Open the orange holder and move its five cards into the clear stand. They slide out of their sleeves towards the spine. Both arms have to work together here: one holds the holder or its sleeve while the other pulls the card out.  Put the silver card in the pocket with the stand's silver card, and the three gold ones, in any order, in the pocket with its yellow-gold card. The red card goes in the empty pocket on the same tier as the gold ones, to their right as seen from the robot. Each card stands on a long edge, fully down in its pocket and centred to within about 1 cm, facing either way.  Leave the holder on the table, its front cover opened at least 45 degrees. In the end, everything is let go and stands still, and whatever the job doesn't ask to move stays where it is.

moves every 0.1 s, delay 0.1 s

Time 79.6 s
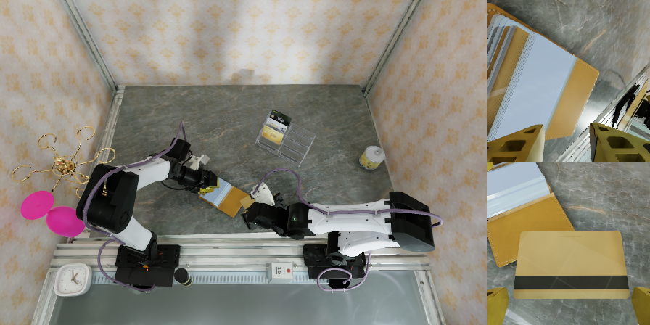C560 R518725333469575558585496552084 L484731350575566496566425506027

R490488504503504507490 L506475510505500495500
R490488504503503507490 L506475510506500495500
R490489504503502506490 L505479508505500495500
R490490503502501506490 L504486504503500496500
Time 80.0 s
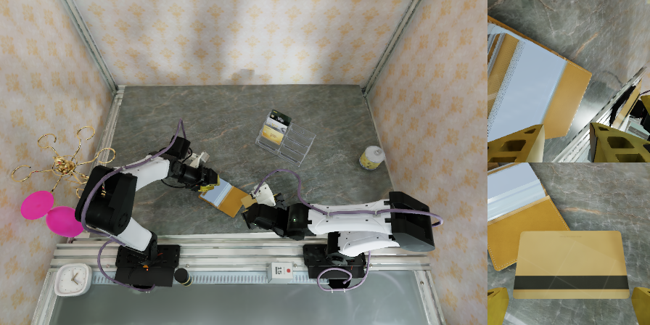C560 R519725333469574560587496550084 L484728351576565498565424504027

R490491503502500505490 L502493501
R491492502501500505490 L501497500
R493494501501500504490 L501498500
R496496501
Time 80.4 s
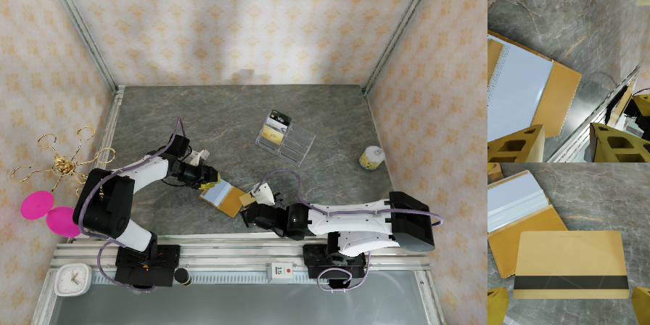C560 R517723334467572561587499549084 L485725352577563499563423503027

R498498500
hold
hold
hold
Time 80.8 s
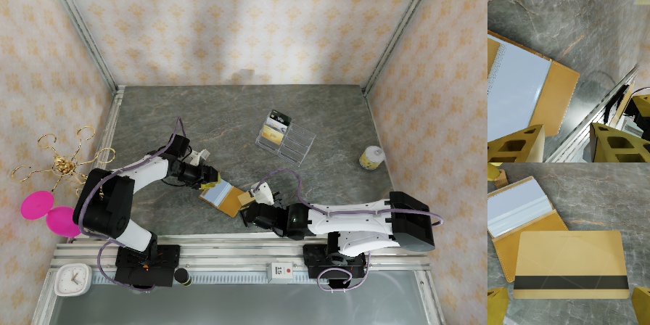C560 R516722334466571561587500549084 L485725351578563499563422503027

hold
L504496501497498506540
L508492501494496511540
L511491501492494516540
L510495498489492520526
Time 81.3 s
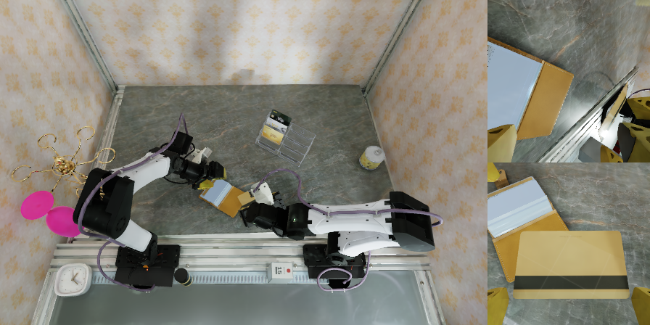C560 R516722334466571561587500549084 L488722353576565498565424505071

L507502496487490523517
L505507496486488524500
L505515495485488526500
L504522495483487527500
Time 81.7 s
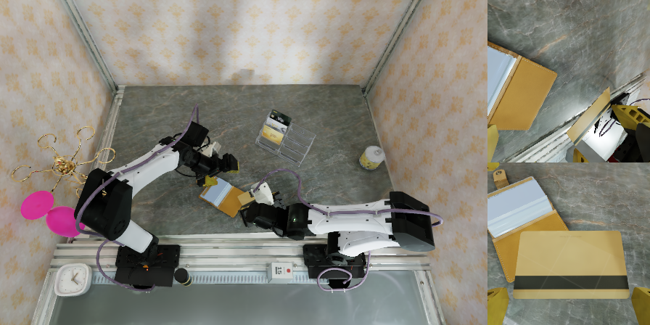C560 R516722334466571561587500549084 L495715353566575497575435513092

L504525494483487528500
L504523494483487529500
L505522492484487529500
L506522491484487530500
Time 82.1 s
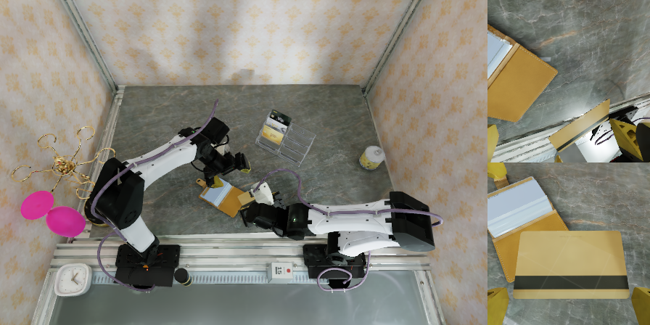C560 R516722334466571561587500549084 L501716352552585491584452527092

L504524489485488530500
L501524489486489529500
L496524489488490526500
L492523490489491524500
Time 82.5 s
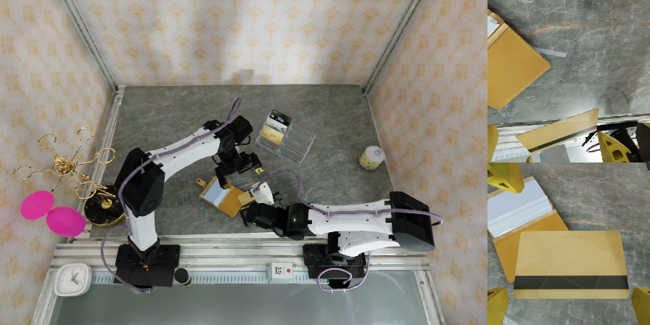C560 R516722334466571561587500549084 L509718351536592484588472538092

L491522491491493521500
L491521492492494520500
L492521491493496519500
L492521491493496518500
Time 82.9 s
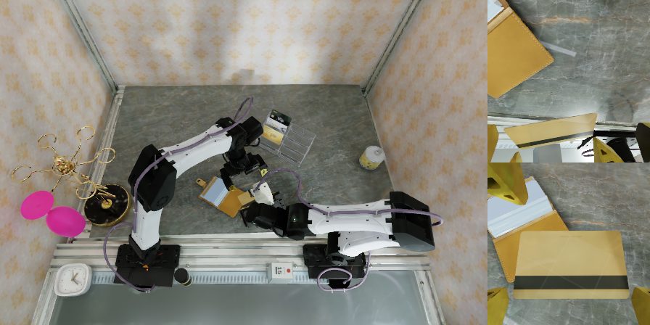C560 R516722334466571561587500549084 L511719350528594479588484545092

L492521492493496518500
L489521493494497516500
L487520494495498515500
L485519495496499513500
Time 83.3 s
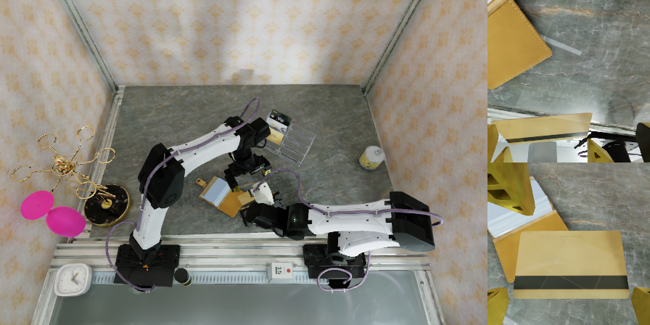C560 R516722334466571561587500549084 L514719348523594476587491548092

L486518496497500512500
L487518496497500511500
L487519496498500511500
L489516497498500510500
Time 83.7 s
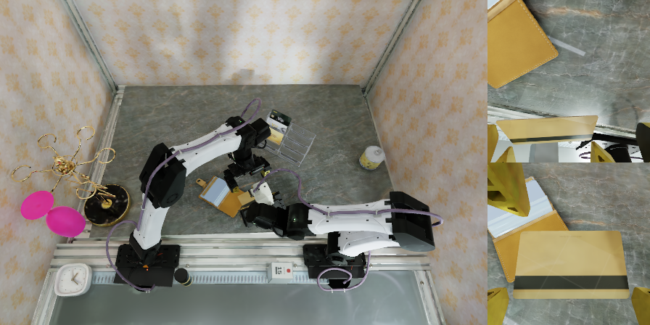C560 R516722334466571561587500549084 L513721348520595475587495549092

L492510497499500507500
L495504498499500504500
L497500500
hold
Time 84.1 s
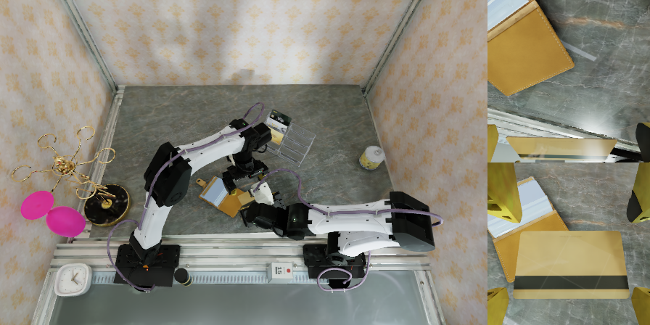C560 R516722334466571561587500549084 L510724347512595473587503548092

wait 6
L501501498
L501501496
L502501495
L502502493
L503502491
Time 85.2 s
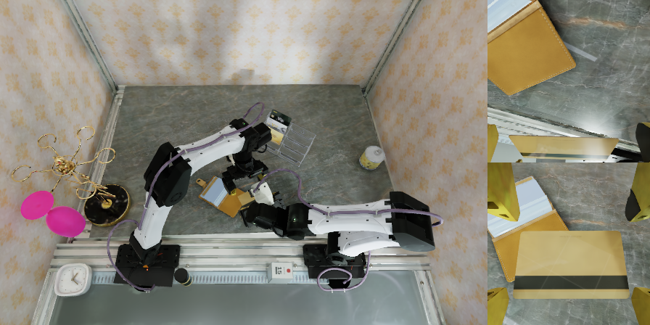C560 R516722334466571561587500549084 L510724347512595473587503549092

L504502490
L504503489
L504503489
L504502490
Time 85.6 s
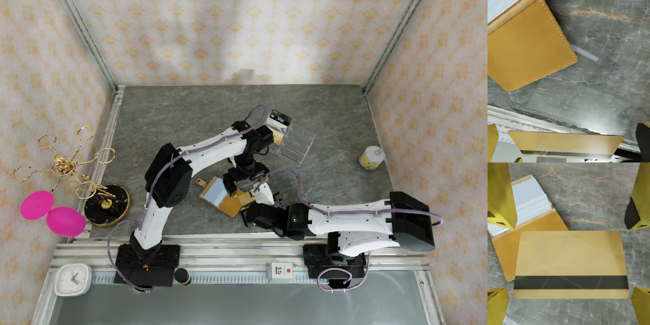C560 R516722334466571561587499549084 L511724345511595472588504548092

L505500495
L504498498502499497500
L504498499502499497500
L503498499502499497500
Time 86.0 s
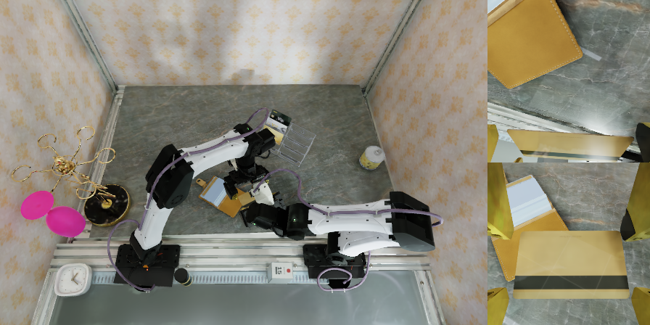C560 R516722334466571561587499549084 L511725343510595472587506548092

L503498499502500497500
L503497499502500497500
L504494500502500497500
L503493501502500497500
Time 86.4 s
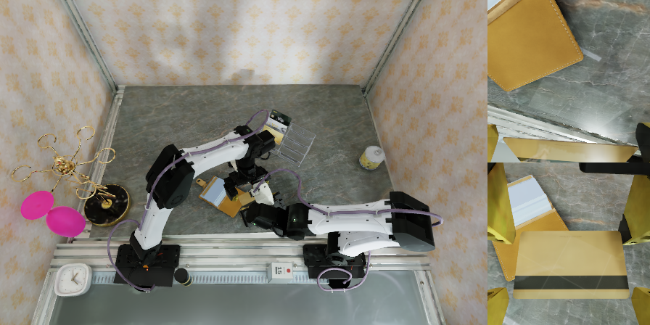C560 R516722334466571561587499549084 L511727343510595472587505549092

L501492501
L500495500
hold
hold
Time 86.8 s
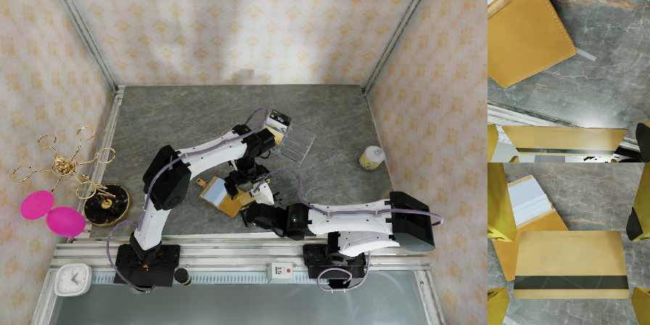C560 R516722334466571561587499549084 L512724343513596474587502549092

L499502500
hold
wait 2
L500501500499500500482
L500501500499500500482
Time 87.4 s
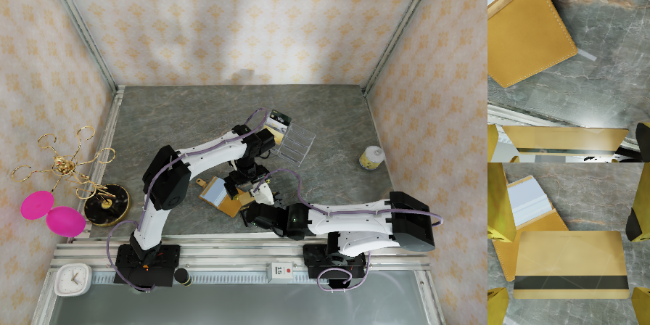C560 R516722334466571561587499549084 L512724343512596474587502549088

L502501500500500499489
L502501500500500499490
L502501500500500500490
L501501500500500500490
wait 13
R499500500500500500514
R499500500500500500510
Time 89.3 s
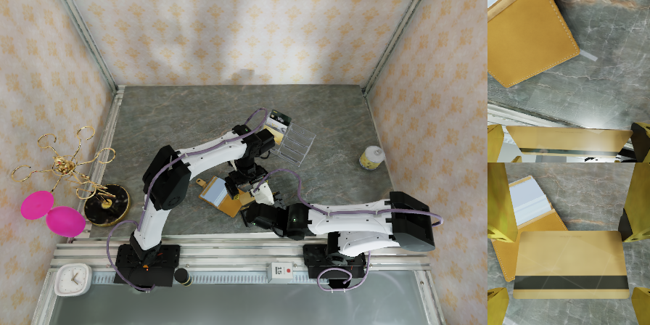C560 R516722334466571562587499549085 L512724343512596474587503549084

R500501500500500500507
R501501500
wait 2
R503501498 L498499503
R504501495 L495497506
R505501493 L493493512
R507501490 L491489517
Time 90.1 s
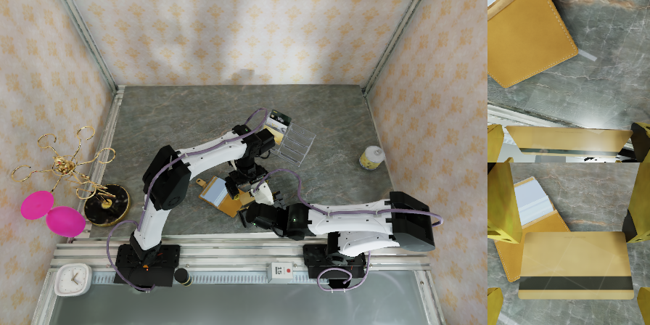C560 R516722334465571561587500549092 L512724343512596474587503549084

R508502492 L493486523501501500490
R509505493498501498500 L494486528504501499490
R509509494497500496500 L497486532509503499490
R508510493497499496500 L499485534513505499490
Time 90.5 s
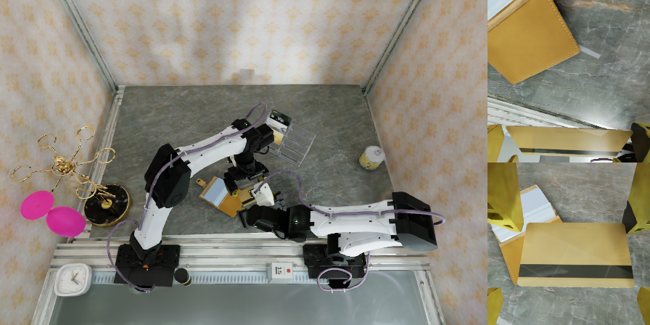C560 R515720333464569563587501549092 L511721345512595472588503547084

R509509494497500496500 L499485533518509500490
R510508496498501495500 L497488530520511502490
R511508498499501495500 L496490529523513503490
R509506499500501496500 L498486530526514502490
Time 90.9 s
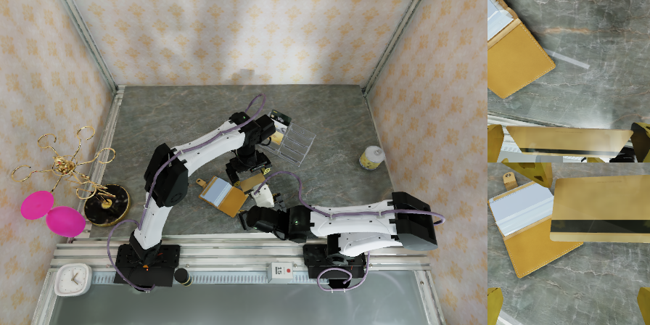C560 R516721332464570561587502549092 L512717353513598484591494542084

R506504500 L501481530529516501490
R505503500 L502477529530516500490
R502503502501498499500 L500474529531516500490
R499503503501496499500 L500472530531516500490
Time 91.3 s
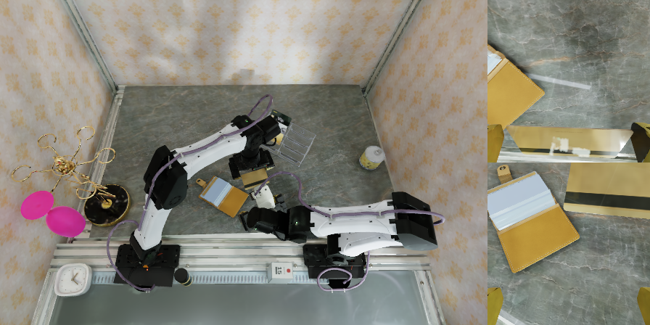C560 R517722331466572561587500549092 L514717358512599503595488527084

R494502505501492500500 L501473531532516500490
R488500507502488502500 L503474532532515499490
R483499509502484503500 L503474533532515499490
R478498509503481504500 L505472536533515499490
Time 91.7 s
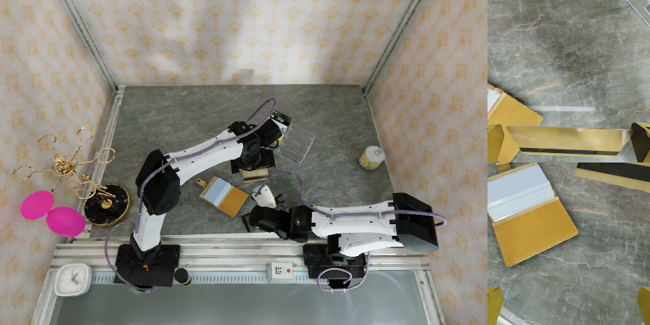C560 R518725332464573558583498555092 L515714364514596525598484507084

R472497510503478505500 L508470538534515498490
R469498510503475505500 L509469540534515498490
R467498511504474505500 L511469542533514498490
R465500510504473505500 L512469544532513497490
